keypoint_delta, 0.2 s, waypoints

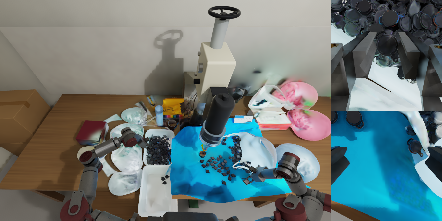R 534 1063 357, -2 95 30, 79 -17 59, 82. L -140 1111 594, 32 93 20, 53 0 -85, 24. Camera 1222, -1 75 66, 100 1 0

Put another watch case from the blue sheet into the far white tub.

R500500500 L495518500492500513505500490
